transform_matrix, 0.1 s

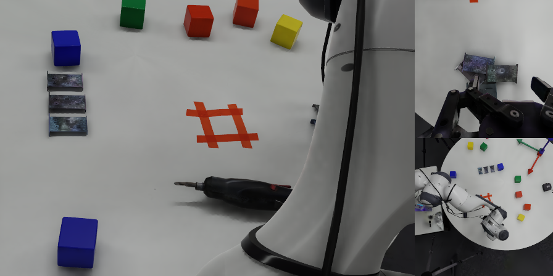R 582 -324 50, -10 28 -95, 99 -8 -13, 84. Camera -121 205 701, 65 -27 -71, -19 -96 20
matrix: 0.115 0.988 -0.100 0.582 0.956 -0.083 0.281 -0.324 0.269 -0.128 -0.955 0.050; gripper: 0.084

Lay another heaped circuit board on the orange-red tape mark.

matrix: 0.115 0.989 -0.097 0.580 0.957 -0.084 0.276 -0.321 0.265 -0.124 -0.956 0.029
